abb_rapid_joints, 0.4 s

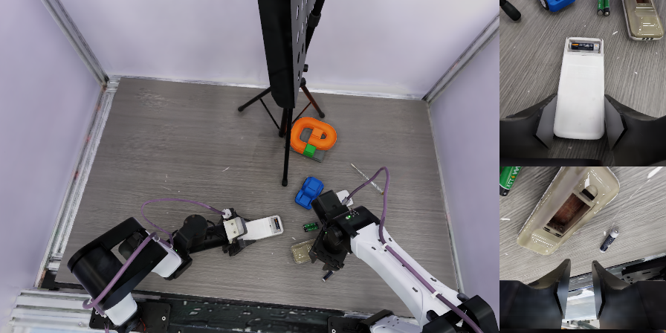R joints 29 85 52 -59 0 56, 165 -180 52, -5 -2 -100, -46 -88 4, 28. L joints -39 108 19 70 29 10, 238 14 18, 34 -89 -29, -93 -36 1, 55. Camera 61 6 892, 40 2 -92, 7 -100 1
T_ROB_R: MoveAbsJ [28.5,85.2,51.7,-59.2,0.1,56.4], vmax, fine, tool0;
T_ROB_R: g_MoveTo 27.5;
T_ROB_L: MoveAbsJ [-38.7,107.9,19.1,69.6,28.6,9.6], vmax, fine, tool0;
T_ROB_L: g_MoveTo 55.2;

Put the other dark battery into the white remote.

T_ROB_R: MoveAbsJ [23.2,76.2,45.3,-59.5,-0.1,63.4], vmax, fine, tool0;
T_ROB_R: g_MoveTo 28.0;
T_ROB_L: MoveAbsJ [-38.4,108.4,18.8,68.4,27.0,10.4], vmax, fine, tool0;
T_ROB_L: g_MoveTo 15.8;
